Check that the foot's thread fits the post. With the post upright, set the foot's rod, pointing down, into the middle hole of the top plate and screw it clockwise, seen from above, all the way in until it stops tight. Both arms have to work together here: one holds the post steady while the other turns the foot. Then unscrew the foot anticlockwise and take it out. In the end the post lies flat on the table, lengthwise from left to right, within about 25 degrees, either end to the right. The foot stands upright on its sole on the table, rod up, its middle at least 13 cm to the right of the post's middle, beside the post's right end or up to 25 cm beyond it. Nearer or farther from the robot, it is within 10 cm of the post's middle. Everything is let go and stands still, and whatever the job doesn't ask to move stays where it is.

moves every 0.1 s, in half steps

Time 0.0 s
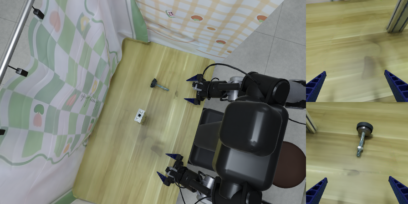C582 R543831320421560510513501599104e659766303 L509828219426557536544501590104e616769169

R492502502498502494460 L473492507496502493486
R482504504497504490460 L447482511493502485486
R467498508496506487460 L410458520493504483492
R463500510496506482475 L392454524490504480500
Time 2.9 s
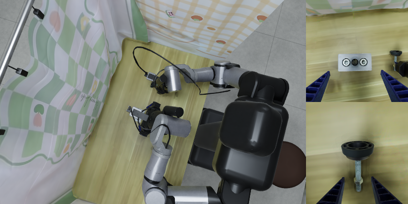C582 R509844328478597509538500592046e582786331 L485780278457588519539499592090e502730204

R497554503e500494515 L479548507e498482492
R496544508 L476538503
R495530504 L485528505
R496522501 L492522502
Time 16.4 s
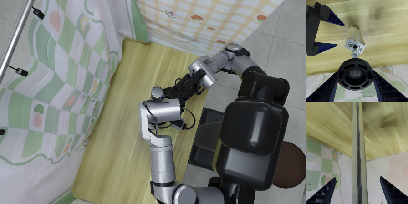C582 R508790285449574457564500424074e591777348 L499749276500600500460500408059e514689212

hold
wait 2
R490514488
R481526481
R479532473
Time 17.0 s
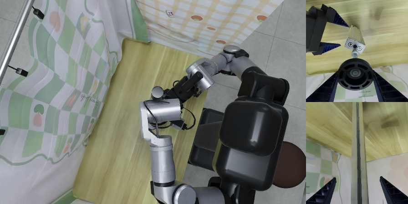C582 R506794283449575457564500423074e590779346 L499749276500600500460500408059e514689213

R476534472
R475536472
R475538474
R479534479
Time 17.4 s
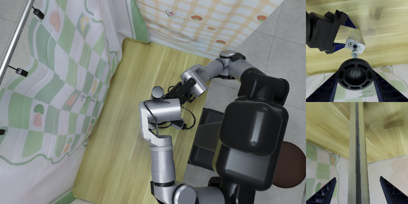C582 R501801278449574457564500423074e588782342 L499749276500600500460500408059e514689213

R482530483
R486520488
R491514490
R494506494
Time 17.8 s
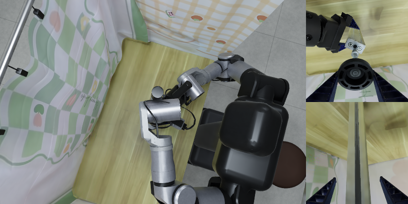C582 R498805276449575457564500423074e588783339 L499749276500600500460500408059e514689213

R497500497
hold
hold
hold
R499500498498498501460
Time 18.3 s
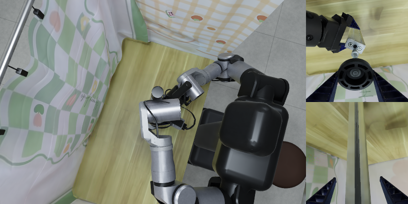C582 R498805275449574457565500424067e587783339 L499749276500600500460500408059e514689213

R500500500498498501460
R499500503500500500460
R501502502500500500460
R502502499500500500471
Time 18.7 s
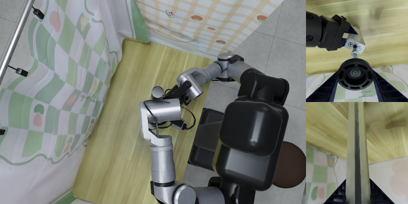C582 R498805275449574456565500424030e587783339 L499749276500600500460500408059e514689213

R502502499500500500471
R502500499500500500471
R500500500
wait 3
L500504500
L500508500
L499512498
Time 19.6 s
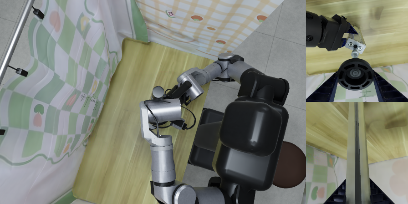C582 R498805275449574456565500424030e588783339 L499749276500600500459500409059e514689212

L499510498
L499510498
L497510499
L497512497
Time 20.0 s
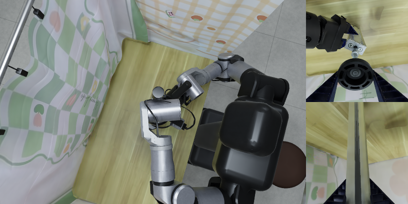C582 R498805275449574456565500424030e588783339 L499751276500600500459500409059e513690212

L499508498
L499508498
L499510498
L499510496
